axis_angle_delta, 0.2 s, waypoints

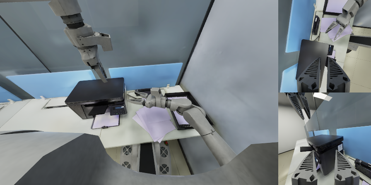R 288 106 244, 36 92 -18, 91 -39 -14, 90. L 260 250 429, 16 -1 -99, -93 -35 -14, 30. Base. Head 3 45. Camera -112 28 687, 71 6 -70, 5 -100 -3

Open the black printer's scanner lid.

right position: 0.3 2.1 -0.1; rotation: 0.11 0.00 0.99 3.2; gripper: 8.9
left position: -1.0 1.3 1.3; rotation: -0.81 0.26 0.53 0.7; gripper: 2.9
base: 0.0 0.0 0.0
